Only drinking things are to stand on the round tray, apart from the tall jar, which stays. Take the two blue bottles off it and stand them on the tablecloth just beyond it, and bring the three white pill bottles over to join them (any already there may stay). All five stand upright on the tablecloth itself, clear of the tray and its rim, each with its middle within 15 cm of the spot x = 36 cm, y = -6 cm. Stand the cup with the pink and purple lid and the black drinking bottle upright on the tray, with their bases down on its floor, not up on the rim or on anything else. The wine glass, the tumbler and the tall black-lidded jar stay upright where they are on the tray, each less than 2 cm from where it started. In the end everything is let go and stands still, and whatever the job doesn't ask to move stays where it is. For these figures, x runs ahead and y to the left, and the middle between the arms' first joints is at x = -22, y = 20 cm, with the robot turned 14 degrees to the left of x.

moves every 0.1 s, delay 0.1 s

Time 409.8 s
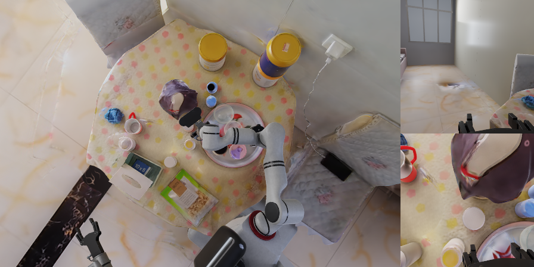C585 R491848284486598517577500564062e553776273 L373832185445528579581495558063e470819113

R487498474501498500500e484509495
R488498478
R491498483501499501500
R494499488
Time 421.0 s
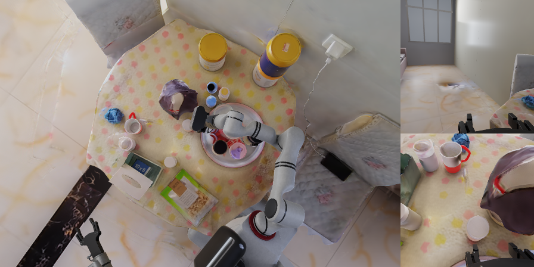C585 R488849293459591509520499598054e572782270 L373832185445528579581495558063e470819113

R482500472500488504500
R482500472500489504500
R481500469500488505500
R483501470500488505500
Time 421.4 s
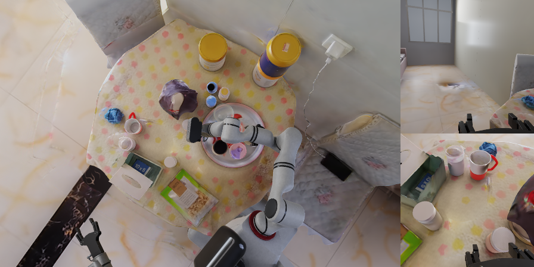C585 R481849281452588502502499600054e571785269 L373832185445528579581495558063e470819113

R484501470499489504500
R483501468499489504500
R482500468499489505500
R484501470498489505500
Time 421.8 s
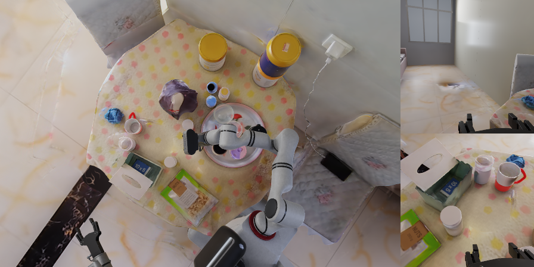C585 R474850268447585493485499599054e569788267 L373832185445528579581495558063e470819113

R486502473498490504500
R488502476499492504500
R490501480499494503500e495510495
R494501487499496502500
